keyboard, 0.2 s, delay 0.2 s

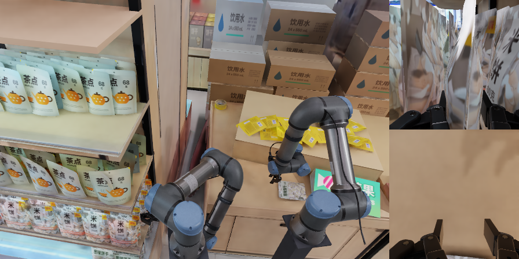R 565 1260 1042, -23 97 2, 10 1 99, 49. L -248 1208 748, -99 7 12, 12 5 99, 38. Camera 1165, 3 64 77, 100 -5 0

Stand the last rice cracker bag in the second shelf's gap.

L> a3 f2 w1 x1
